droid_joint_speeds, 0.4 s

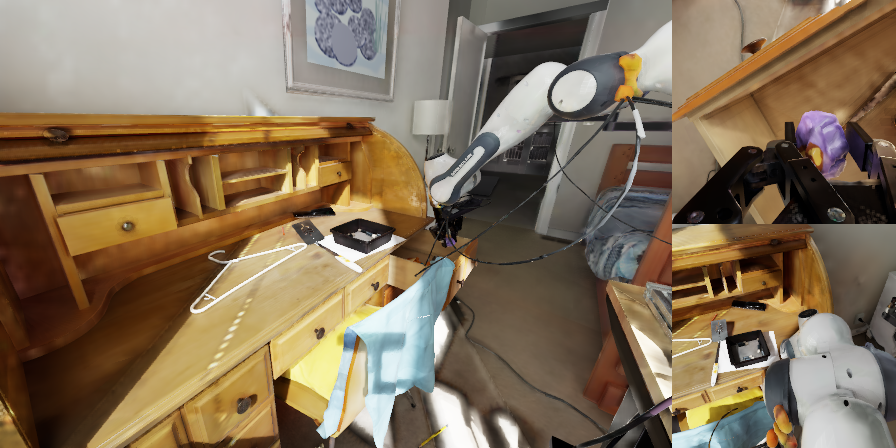R joints -25 60 -9 -79 -12 134 17, 561 -418 -40, -20 -21 -96, 57 77 -29, 41. Camera 387 637 404, 52 -78 -35, -84 -55 -2

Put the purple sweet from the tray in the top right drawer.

[-0.04, 0.32, 0.01, 0.28, 0.01, 0.04, 0.01, 0.99]
